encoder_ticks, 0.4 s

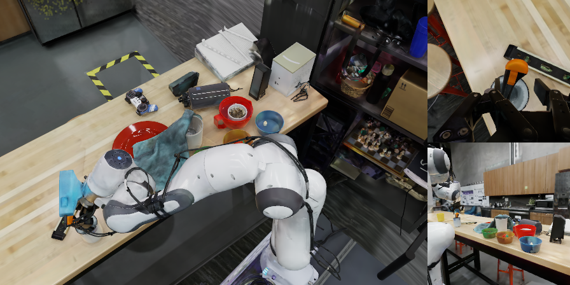R joints 38 1 1 -119 17 152 150, 516 436 143, 31 45 -84, 82 -57 0, 54. Camera -121 493 1246, 39 -42 -82, -73 -69 0
2484,2061,2056,689,2241,3778,3760,54

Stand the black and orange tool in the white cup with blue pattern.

2477,1970,2048,679,2219,3695,3779,88
